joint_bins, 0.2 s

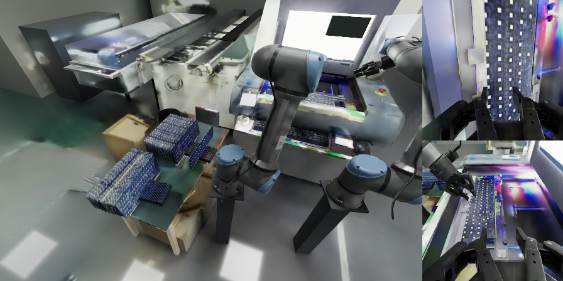R joints -112 -114 -71 -95 144 -103, 621 -435 545, 20 78 -59, 97 -25 0, 50. L joints -119 -109 -97 -34 97 257, 573 -158 411, 49 -13 -86, 83 -23 50, 42. Camera -579 292 1007, 74 8 -67, 11 -99 0

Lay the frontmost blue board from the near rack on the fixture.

128 128 128 128 128 128 144 128 131 130 117 127 126 106
